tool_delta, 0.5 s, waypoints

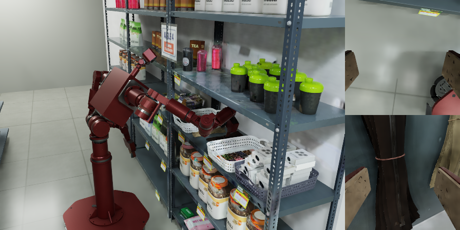R 337 763 1789, -11 90 42, -32 -43 85, 57. L -348 1231 2389, 20 97 11, 50 0 -87, 74. Base. Head -30 56. Camera 814, 0 34 94, 100 0 0

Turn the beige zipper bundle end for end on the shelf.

R499500477479498502499 L500500500 B500500499 E500500
